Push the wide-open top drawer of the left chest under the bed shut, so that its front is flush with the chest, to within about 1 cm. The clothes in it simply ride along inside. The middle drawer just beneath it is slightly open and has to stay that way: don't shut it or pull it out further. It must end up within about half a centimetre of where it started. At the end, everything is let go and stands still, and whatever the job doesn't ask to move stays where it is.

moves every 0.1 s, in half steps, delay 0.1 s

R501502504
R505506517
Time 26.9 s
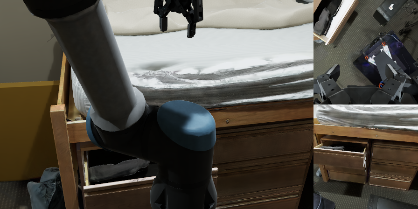C529 R510577480499600497575499434085

R510512536502504501500
R516520555504506499500
R518528573504508499500
R522538591506508500500
R525550605506508500500
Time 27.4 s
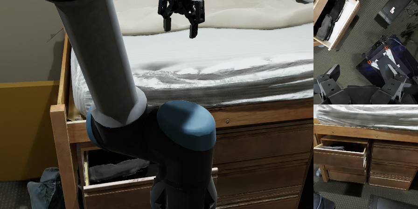C529 R513581491500600500573500431085

R525562618508510501500
R526576627508512501500
R523592636508512501500
R521608640510512502500
R516624642510514502500
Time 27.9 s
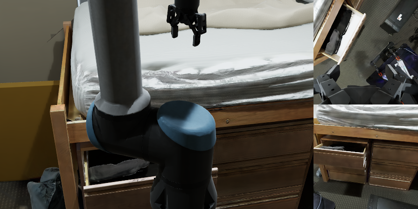C529 R519597519500600507566505425085

R513640639512516502500
R506658634509516503500
R499674625511516504500
R492688614511516504500
R485700599513516505500
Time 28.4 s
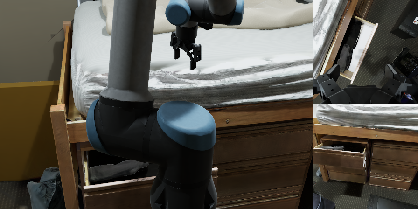C529 R522631550499599517557514419085

R477710581512516507500
R469718561512516509500
R461722541510516508500
R456724520510514508500
R451720499510514508500
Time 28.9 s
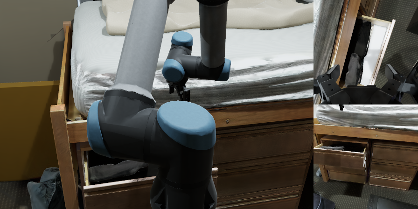C529 R516679567497596527545525414085

R448716479512514509500
R445706459510514508500
R443696441510514508500
R442682426507512509500
R444668415509512510500
